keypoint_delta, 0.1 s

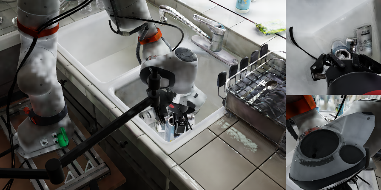R 121 946 793, -3 100 -1, -19 0 98, 65. Camera 832, 0 70 72, 100 0 0

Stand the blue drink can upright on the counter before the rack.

R502445496489501505495500497
